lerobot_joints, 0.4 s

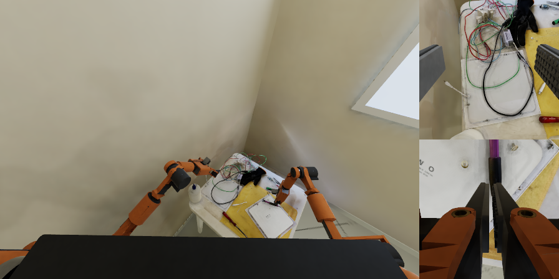R joints 122 -72 -101 -61 18 93 -65, 425 -408 68, -3 -4 -100, 90 -43 -1, 3. L joints -98 -103 138 -104 5 74 -2, 520 -15 304, 50 -50 -71, -71 -70 0, 73. Torso joints 119. Base. Camera 56 -2 974, 72 1 -70, 2 -100 -1
{"right_j1.pos": 122.4, "right_j2.pos": -72.1, "right_j3.pos": -100.5, "right_j4.pos": -60.6, "right_j5.pos": 18.4, "right_j6.pos": 92.7, "right_j7.pos": -64.8, "right_grip.pos": 4, "left_j1.pos": -97.6, "left_j2.pos": -102.9, "left_j3.pos": 138.1, "left_j4.pos": -103.6, "left_j5.pos": 5.0, "left_j6.pos": 73.5, "left_j7.pos": -2.4, "left_grip.pos": 100, "t1.pos": 119.1, "forward.pos": 0.0, "left.pos": 0.0, "turn_left.pos": 0.0}

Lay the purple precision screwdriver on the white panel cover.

{"right_j1.pos": 122.6, "right_j2.pos": -72.3, "right_j3.pos": -100.5, "right_j4.pos": -58.8, "right_j5.pos": 19.8, "right_j6.pos": 90.1, "right_j7.pos": -67.4, "right_grip.pos": 27, "left_j1.pos": -97.6, "left_j2.pos": -102.9, "left_j3.pos": 138.1, "left_j4.pos": -103.6, "left_j5.pos": 5.0, "left_j6.pos": 73.5, "left_j7.pos": -2.4, "left_grip.pos": 100, "t1.pos": 119.1, "forward.pos": -0.1, "left.pos": 0.0, "turn_left.pos": 0.0}
